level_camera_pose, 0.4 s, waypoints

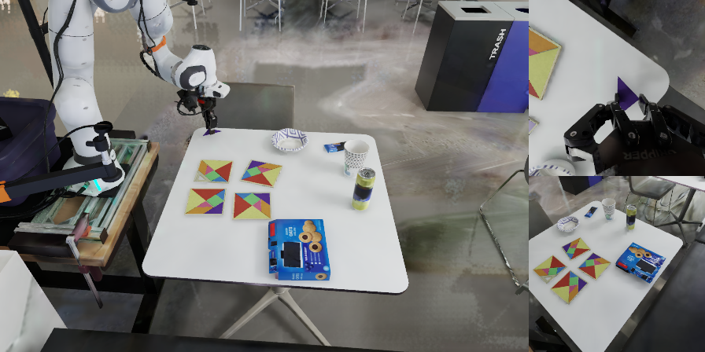R -224 875 1316, 0 100 -1, -43 1 90, 41. Camera 920, 0 65 76, 100 0 0
R444719579500600499457501590041

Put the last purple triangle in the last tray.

R443716551508599491408511538038
